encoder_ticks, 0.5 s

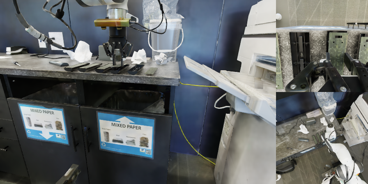R joints 8 41 -13 -83 10 121 -8, 705 -31 37, -6 1 -100, 1 100 0, 36. Camera 26 -262 149, 92 19 -33, 20 -98 1
2134,2511,1899,1100,2158,3420,1963,36

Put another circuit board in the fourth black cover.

2133,2521,1900,1100,2161,3443,1962,0
